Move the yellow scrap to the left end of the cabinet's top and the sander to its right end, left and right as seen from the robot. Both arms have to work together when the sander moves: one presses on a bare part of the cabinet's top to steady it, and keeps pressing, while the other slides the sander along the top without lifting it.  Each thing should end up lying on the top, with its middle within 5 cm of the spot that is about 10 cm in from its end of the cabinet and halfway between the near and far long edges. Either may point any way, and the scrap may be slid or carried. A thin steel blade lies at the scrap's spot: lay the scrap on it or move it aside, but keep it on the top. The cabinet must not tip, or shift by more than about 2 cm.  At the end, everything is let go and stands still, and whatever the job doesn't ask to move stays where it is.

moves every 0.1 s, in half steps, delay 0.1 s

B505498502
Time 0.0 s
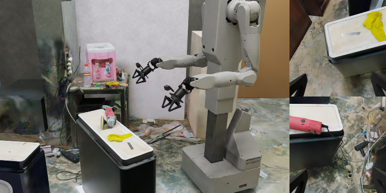C519 R482651788422559481465483592089e627621832 L534655649432564464466516593090e672621710 E500555

R496496505 L500496494 B509497504
R496496505 L500496494 B514495505
R497496503 L500496496 B518494505
R495496502 L501496496 B520493505
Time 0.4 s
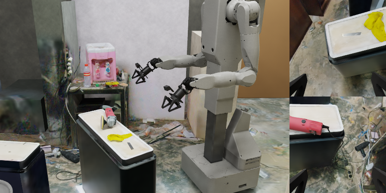C519 R481651786422559480464483592089e626621832 L533655648432564463465516592090e671621710 E500555

R497496501 B520493506
R497496501 B520493506
B520493506
B520493506
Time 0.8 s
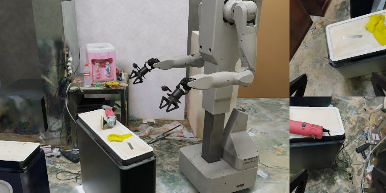C519 R476651784422559479463483591089e620621832 L530655646433564462464516592090e667621710 E500555

B520492505
B520492505
B520492505
B520493506
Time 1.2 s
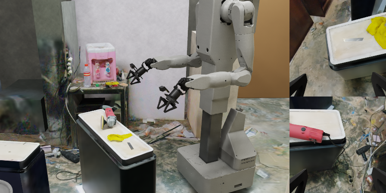C519 R470651782423559479462483591089e614621831 L526655645433564462463516591090e662621710 E500555

B520493506
B520493506
B520493506
B520492505
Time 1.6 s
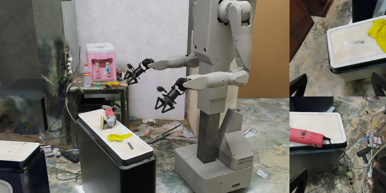C519 R465651780423559478461483591089e609621830 L523655643434564461462516591090e658621710 E500555

B520492505
B520492505
B520493506
B519493506
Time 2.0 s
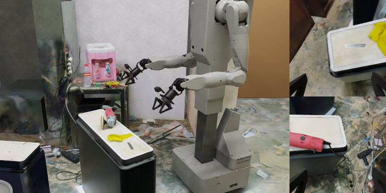C519 R460651777423559477460483590089e603621830 L519655642434564460461516591090e654621710 E500555

B519493506
B519493506
B520492505
B520492505
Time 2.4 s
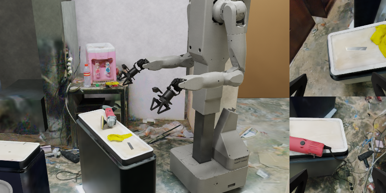C519 R455651775423559476459483590089e597621829 L516655640435564459460516590090e650621710 E500555

B520492506
B520492506
B520493506
B520493506
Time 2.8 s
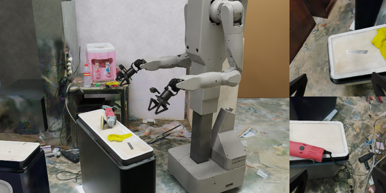C519 R450651772424559475458483589089e592621828 L513655638435564459458516590090e645621710 E500555

B520493505
B520493505
B520492505
B520492506
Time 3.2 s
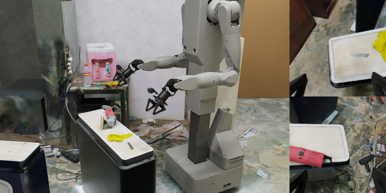C519 R445651770424559474457483589089e586621827 L509655636436564458457516589090e641621710 E500555

B520492506
B520492506
B520493506
B520493506
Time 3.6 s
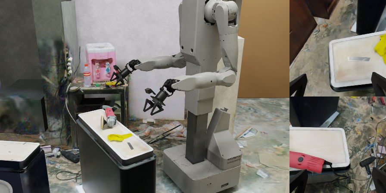C519 R440651767424559473456483588089e580621826 L506655634436564457456516589090e637621709 E500555

B520493505
B519492505
B519492505
B519492506
